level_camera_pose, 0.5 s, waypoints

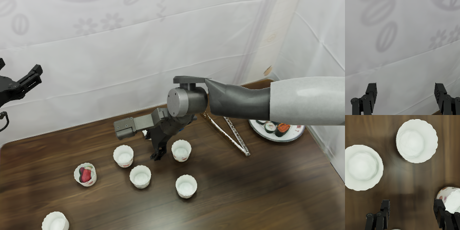R -62 719 378, -38 92 7, -27 -18 94, 56. L -292 385 370, 22 14 97, 97 0 -22, 72. Camera 801, 0 83 56, 100 0 0
R485680344462592507473482594056 L427596343522514597597500478072

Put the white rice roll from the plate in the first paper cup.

R530677362481598504470491595051
